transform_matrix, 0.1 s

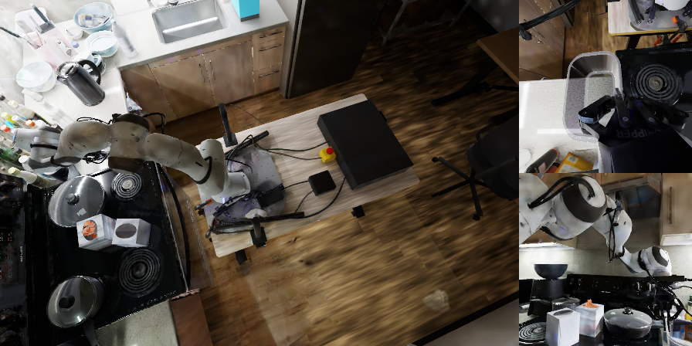R 505 -336 125, -50 -5 -86, 3 100 -8, 8. Camera -43 474 1254, -13 -36 -93, -94 35 0
matrix: -0.863 0.031 -0.504 0.505 0.066 0.996 -0.052 -0.336 0.500 -0.078 -0.862 0.125; gripper: 0.008

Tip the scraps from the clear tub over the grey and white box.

matrix: -0.840 0.018 -0.542 0.512 0.083 0.992 -0.095 -0.376 0.536 -0.125 -0.835 0.101; gripper: 0.000
